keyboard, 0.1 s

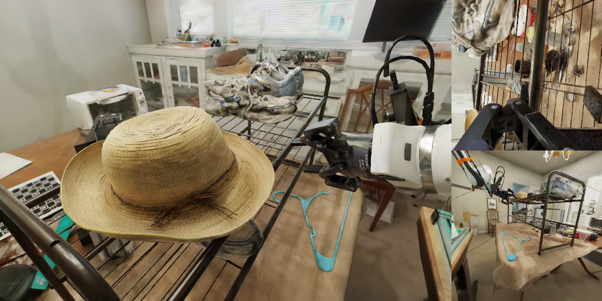R 156 250 387, -53 43 73, 45 87 -19, 60. Camera 550, -1 52 86, 100 2 0

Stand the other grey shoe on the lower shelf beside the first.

> d2 r6 w10 x1
